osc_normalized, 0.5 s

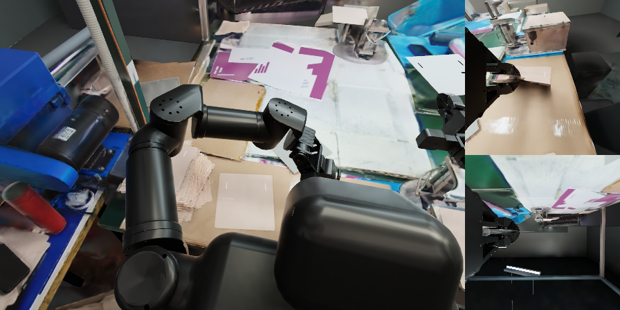R 656 -371 308, 99 13 0, 0 0 100, 2. L 384 -115 108, -5 -58 -82, 8 81 -58, 9. Camera -64 100 802, 61 13 -78, 21 -98 0

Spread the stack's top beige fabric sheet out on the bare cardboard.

[0.000, 0.000, 0.000, 0.000, 0.000, 0.000, 1.00, 0.017, 0.159, -0.274, 0.152, -0.016, -0.002, 1.00]
